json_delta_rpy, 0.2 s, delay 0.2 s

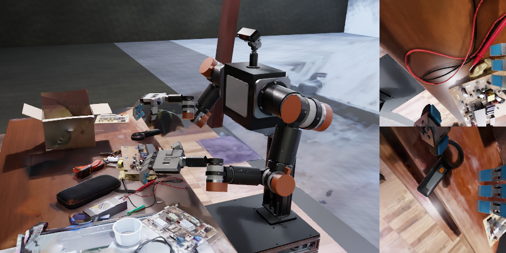R 518 -432 108, 0 0 -100, -32 95 0, 82, tips -101 -51 144, -127 -151 145, -99 -168 142, -70 -181 139. L 576 169 62, -38 -33 -86, 92 -20 -33, 125, tips -103 41 146, -145 186 137, -117 205 135, -85 217 135. Base. Head 0 40. Camera 1058 1641 838, -34 -87 -34, -93 36 0

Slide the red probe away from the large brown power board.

{"right": {"grip": 0.59}, "left": {"position": {"x": 4.6, "y": 8.9, "z": 0.4}}}
